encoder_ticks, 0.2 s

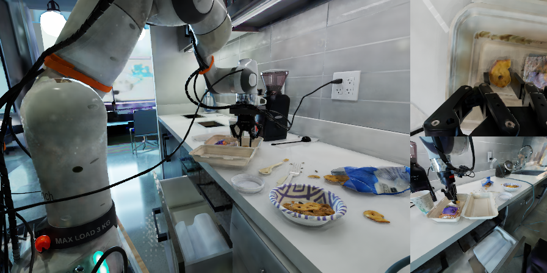R joints 2 32 16 -98 -11 128 -19, 639 185 29, -1 0 -100, -65 76 1, 33. Camera -13 -449 290, 55 80 -24, 82 -58 -4
2072,2411,2230,929,1925,3506,1835,33

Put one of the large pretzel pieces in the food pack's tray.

2070,2411,2230,931,1925,3505,1831,33
